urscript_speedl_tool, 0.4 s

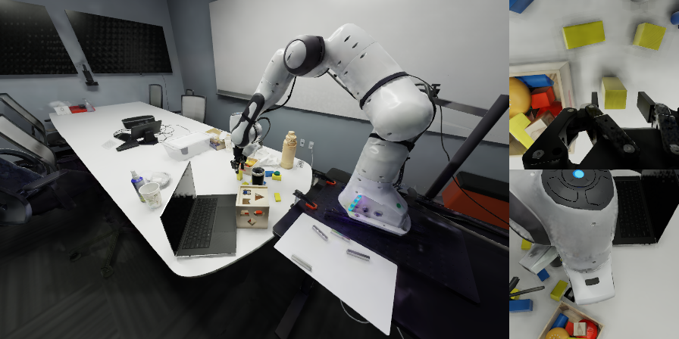R -82 554 851, 0 100 0, -52 0 -85, 54. Camera 628, 1 54 84, 100 -2 0

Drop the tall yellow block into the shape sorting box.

speedl(in_tool([0.001, 0.000, 0.017, 0.00, 0.00, 0.00]), a=5)
rq_move(97)
